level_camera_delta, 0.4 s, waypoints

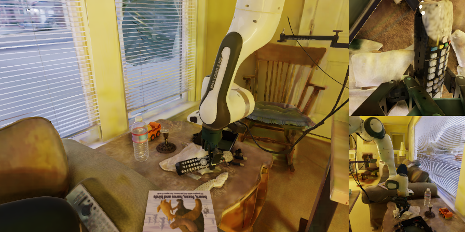R 128 507 695, -1 100 0, 24 0 -97, 43. Camera 544, -1 40 91, 100 1 0

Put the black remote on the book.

R507419494500500499460
